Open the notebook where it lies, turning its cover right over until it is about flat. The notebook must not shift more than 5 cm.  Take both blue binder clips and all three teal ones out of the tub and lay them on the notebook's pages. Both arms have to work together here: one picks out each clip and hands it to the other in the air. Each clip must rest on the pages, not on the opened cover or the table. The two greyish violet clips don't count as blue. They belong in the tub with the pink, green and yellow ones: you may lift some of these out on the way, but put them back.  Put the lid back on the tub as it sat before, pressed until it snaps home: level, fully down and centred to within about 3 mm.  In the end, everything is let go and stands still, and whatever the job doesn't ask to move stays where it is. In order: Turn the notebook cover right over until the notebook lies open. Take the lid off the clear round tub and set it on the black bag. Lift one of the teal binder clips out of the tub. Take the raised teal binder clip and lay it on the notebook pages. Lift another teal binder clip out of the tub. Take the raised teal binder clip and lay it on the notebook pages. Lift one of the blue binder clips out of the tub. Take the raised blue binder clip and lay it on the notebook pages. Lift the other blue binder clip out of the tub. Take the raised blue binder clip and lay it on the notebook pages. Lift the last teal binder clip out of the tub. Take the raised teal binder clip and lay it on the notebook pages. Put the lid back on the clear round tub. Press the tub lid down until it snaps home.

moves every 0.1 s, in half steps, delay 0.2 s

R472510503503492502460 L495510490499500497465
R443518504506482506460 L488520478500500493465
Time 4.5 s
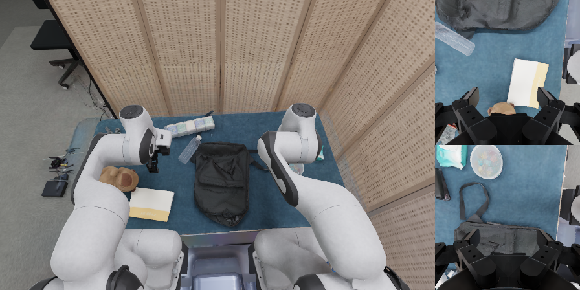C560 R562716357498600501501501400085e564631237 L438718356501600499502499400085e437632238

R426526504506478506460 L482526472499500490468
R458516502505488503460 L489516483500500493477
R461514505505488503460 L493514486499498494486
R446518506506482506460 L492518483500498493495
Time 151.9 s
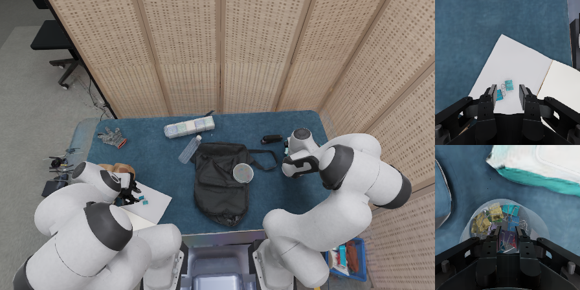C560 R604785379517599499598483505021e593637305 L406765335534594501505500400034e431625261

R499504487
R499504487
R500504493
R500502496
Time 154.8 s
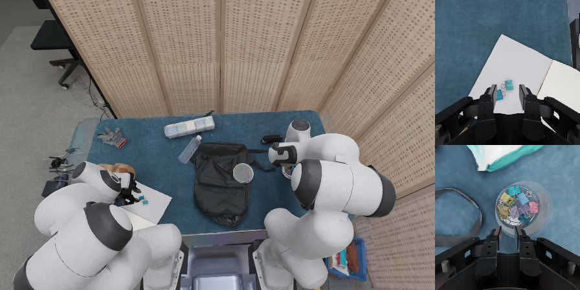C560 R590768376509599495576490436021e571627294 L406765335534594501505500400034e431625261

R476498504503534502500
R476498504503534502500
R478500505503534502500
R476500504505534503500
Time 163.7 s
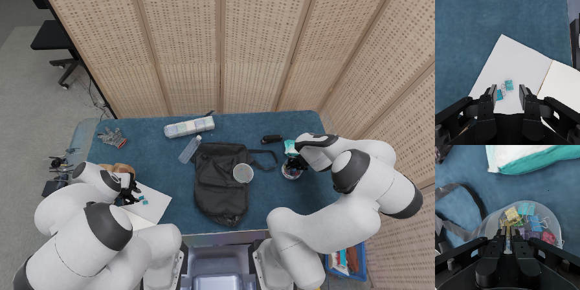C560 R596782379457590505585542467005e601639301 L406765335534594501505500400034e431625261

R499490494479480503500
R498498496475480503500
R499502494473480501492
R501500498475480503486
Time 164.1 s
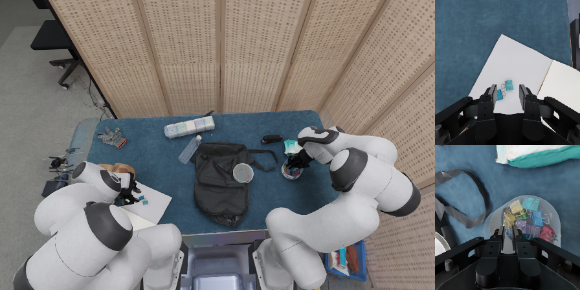C560 R596780378456589487588540474019e601641304 L406765335534594501505500400034e431625261

R502500497477482502489
R499506497480484501500
R500504500490492501500
hold
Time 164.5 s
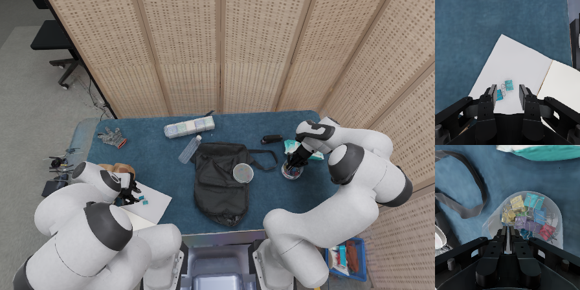C560 R595781377458584466591537480005e604645310 L406765335534594501505500400034e431625261

R504494498
R499496497
R498496499
hold
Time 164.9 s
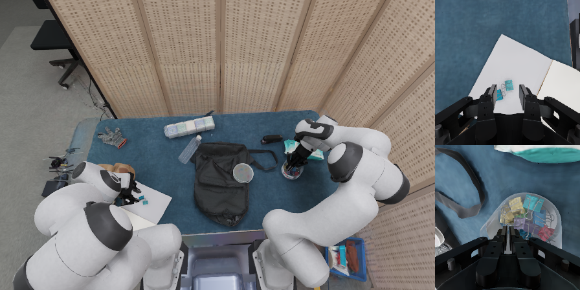C560 R596781377458584465591537480005e604647312 L406765335534594501505500400034e431625261

hold
hold
hold
R517464514500500500516
R536428528500500500516
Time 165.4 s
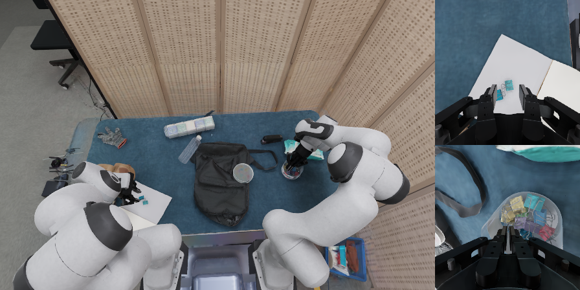C560 R596781377458584465591537480005e603646311 L406765335534594501505500400034e431625261

R535422513505502492513
R519448486510502485500
R492492450517504478500
R486506441522504474500
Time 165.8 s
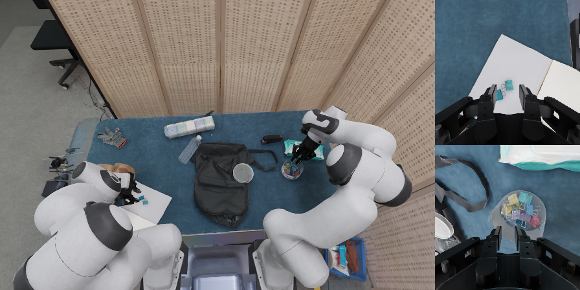C560 R602767379463587468592533480021e597640306 L406765335534594501505500400034e431625261

R486510434523504472500
R485510435520506473500
R491504466513504484500
R494504470510502488500
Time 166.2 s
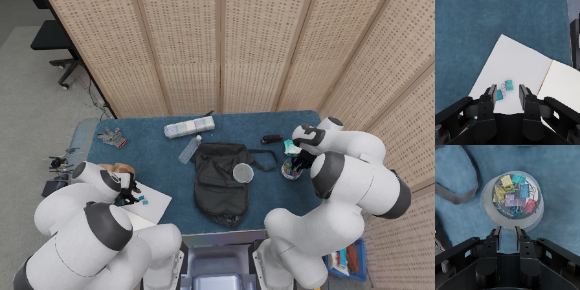C560 R600768366480596483597517481021e581629296 L406765335534594501505500400034e431625261

R496504473513502487500
R496504459514502483500
R491502473508502488500
R493500488507502493500
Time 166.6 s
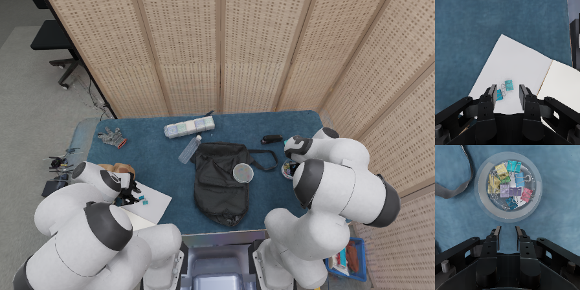C560 R599769359490599491598508480021e569626290 L406765335534594501505500400034e431625261

R498502489507502493500
R497504479507500490500
R494502484505500492500
R497500491506502494500
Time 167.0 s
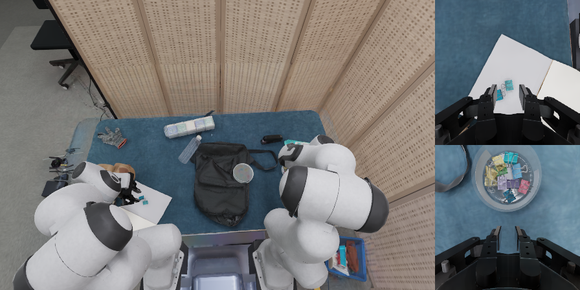C560 R598770355496600495598503479021e561625287 L406765335534594501505500400034e431625261

R499500487505502496500
R495500485504500493500
R496500488504500493500
R499500494
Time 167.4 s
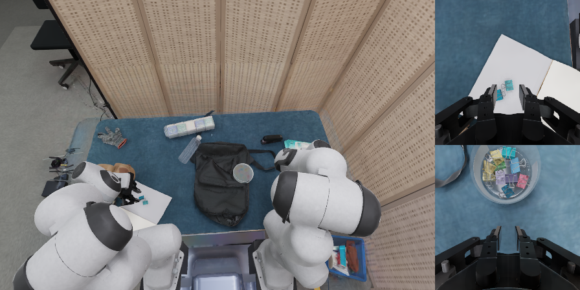C560 R597770353499600499598500478021e557625285 L406765335534594501505500400034e431625261

hold
R500500504
hold
hold
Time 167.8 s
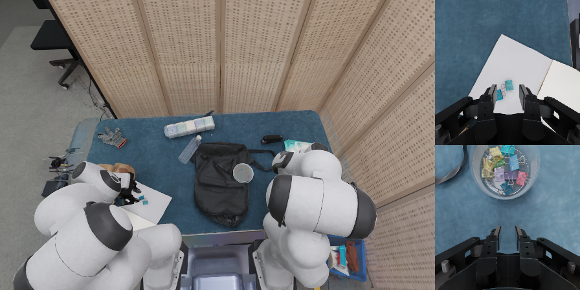C560 R597770352501600500598499478021e556625285 L406765335534594501505500400034e431625261

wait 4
R506500528488496504510
R510500554474492507510
R512498548480498506507
R513498539483498504500
R501502524481494500500
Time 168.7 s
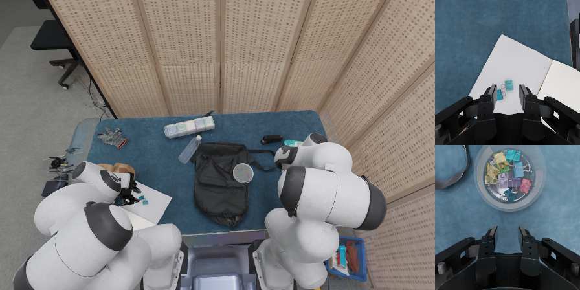C560 R599770361497599489598501481031e566626290 L406765335534594501505500400034e431625261

R502498542479496503500
R510498528489498502500
R508500513490498501500
R499498513491498499500
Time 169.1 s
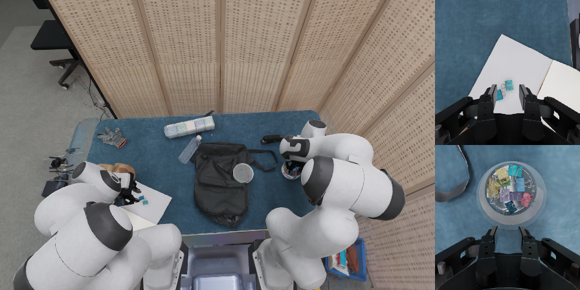C560 R600770367495597478599501484031e579629296 L406765335534594501505500400034e431625261

R502498523489498502500
R510500518492498502500
R505502510493498500500
R500500512493498500500
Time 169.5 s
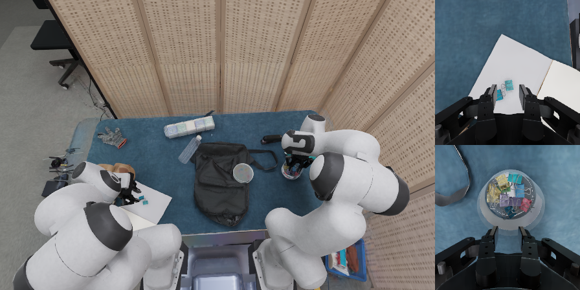C560 R600770370495596472599501486031e585631299 L406765335534594501505500400034e431625261

R501498513492500502500
R506498513492500502500
R506500506
hold
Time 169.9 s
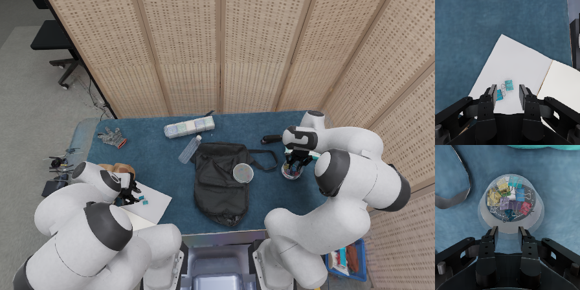C560 R600770373494594467599502487031e589634302 L406765335534594501505500400034e431625261

hold
hold
hold
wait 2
R499518497497498501493
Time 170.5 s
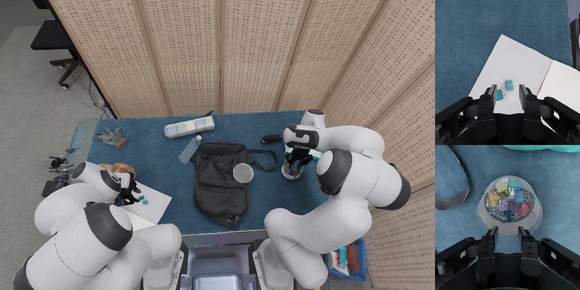C560 R600770373495594466599501487031e591635303 L406765335534594501505500400034e431625261

R500536496494498501493
R499546497493498500495
R502538504494500501500
R501524503
